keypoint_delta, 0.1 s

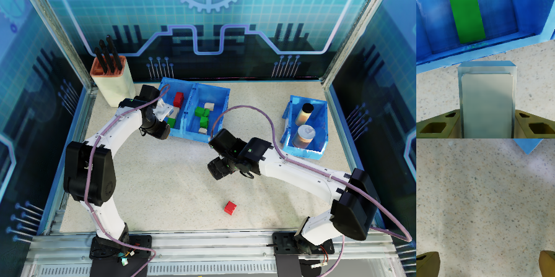R 59 773 362, -21 91 37, 82 -5 57, 74. L -180 807 510, 13 95 28, 89 1 -45, 31. Camera 918, 0 86 51, 100 -1 0

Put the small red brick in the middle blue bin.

R520502460508506462482512481 L501487526466498523520499491
